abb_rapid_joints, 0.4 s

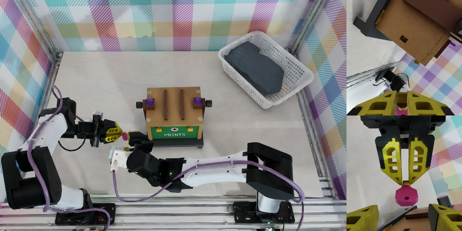R joints 79 101 62 12 38 -37, 193 146 183, 74 56 -37, 58 -27 77, 48. L joints 9 82 50 -58 66 -31, 242 188 164, 14 -90 -41, 58 -26 77, 9. Camera -159 -6 967, 50 1 -87, -1 -100 -1
T_ROB_R: MoveAbsJ [79.4,101.0,61.8,11.5,38.3,-36.8], vmax, fine, tool0;
T_ROB_R: g_MoveTo 47.7;
T_ROB_L: MoveAbsJ [8.8,82.4,49.7,-58.0,66.0,-30.8], vmax, fine, tool0;
T_ROB_L: g_MoveTo 9.1;

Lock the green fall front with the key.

T_ROB_R: MoveAbsJ [77.4,104.2,64.4,12.3,37.0,-37.8], vmax, fine, tool0;
T_ROB_L: g_MoveTo 0.0;
